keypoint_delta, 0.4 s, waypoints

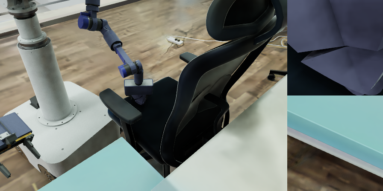R -331 540 355, 73 40 -56, -48 -28 -83, 82. L -25 831 976, -1 95 31, 100 0 4, 82. Camera 1353, 0 64 77, 100 0 0

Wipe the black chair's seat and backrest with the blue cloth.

R500501501500501501500501500 L500512502495500500504500500
